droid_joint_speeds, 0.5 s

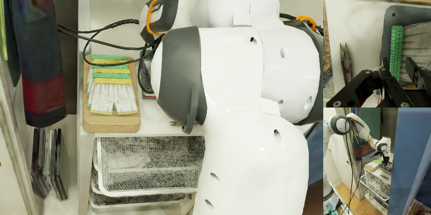R joints 5 31 -13 -107 8 138 74, 635 -78 90, -1 0 -100, 100 9 -1, 33. Camera -10 184 885, 55 -22 -81, -9 -98 20

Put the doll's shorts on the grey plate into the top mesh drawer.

[0.00, 0.04, 0.00, 0.00, 0.01, 0.03, -0.01, 0.63]
